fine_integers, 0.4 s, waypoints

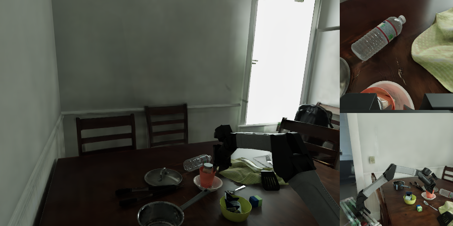R 535 -335 87, 51 -50 -70, -79 -59 -15, 19. Camera 119 568 572, 60 -77 -22, -78 -62 3
53543,-33515,8695,23926,-12889,10902,1938

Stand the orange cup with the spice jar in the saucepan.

53761,-33457,8192,24073,-12714,10970,1931
